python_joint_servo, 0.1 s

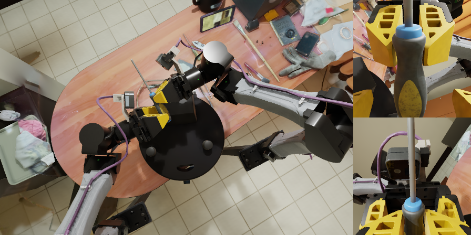R joints 24 94 54 38 -68 59, 306 -8 272, -3 100 -1, 48 0 -88, 15. L joints -29 89 42 45 61 -60, 264 0 250, 0 -100 -1, -49 -1 87, 75. Camera 148 10 775, 16 -8 -98, -44 -90 0
right.servo_j([0.415, 1.644, 0.944, 0.664, -1.184, 1.033])
right.gripper.move(0.015)
left.servo_j([-0.502, 1.545, 0.740, 0.781, 1.068, -1.042])
left.gripper.move(0.075)

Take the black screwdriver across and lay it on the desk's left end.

right.gripper.move(0.000)
left.servo_j([-0.517, 1.549, 0.745, 0.787, 1.017, -1.022])
